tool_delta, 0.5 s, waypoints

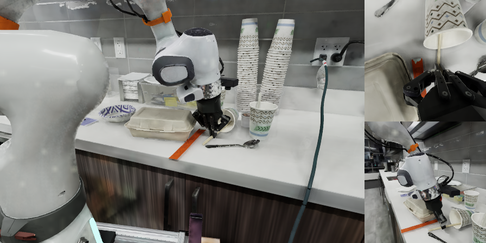R 106 318 657, 19 94 27, 82 0 -58, 8. Camera 332, 0 38 92, 100 0 0

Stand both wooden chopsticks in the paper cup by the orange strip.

R503510478503494493492
